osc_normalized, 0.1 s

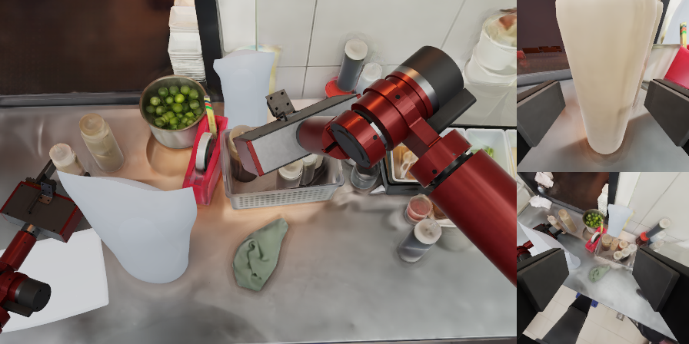R 442 -51 521, 51 22 -83, 40 -92 0, 64. L 595 400 79, 92 -38 -12, -38 -92 0, 78. Camera 65 -11 1197, 42 -2 -91, -4 -100 0

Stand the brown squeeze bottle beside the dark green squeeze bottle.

[0.000, 0.000, 0.000, 0.000, 0.000, 0.000, -0.64, -0.021, 0.008, 0.023, 0.000, 0.000, 0.000, -1.00]
